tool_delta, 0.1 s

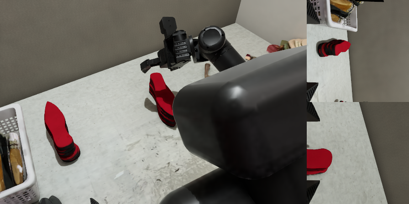R 12 624 758, -33 80 51, 93 18 33, 108. L -206 590 218, -31 23 92, 95 3 31, 108. Camera 766, 0 73 68, 100 0 0

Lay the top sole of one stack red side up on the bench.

R492498495492493497500
